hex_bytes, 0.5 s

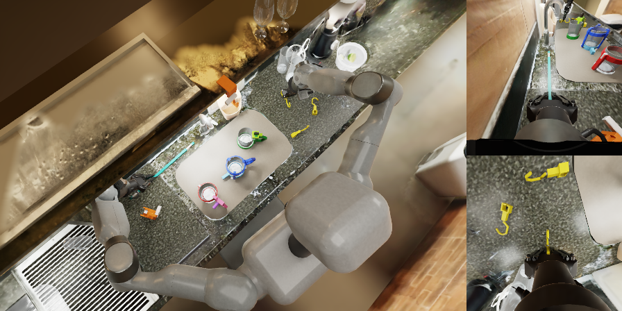R 275 1254 702, -7 97 23, -95 0 -32, 12. L -381 1257 273, 47 76 46, 70 0 -71, 12. Camera 1272, 0 96 29, 100 0 0

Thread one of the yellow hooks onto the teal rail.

7ED8526B07FD7FB7E0FFF8BE8B477B8047F97FEFFF
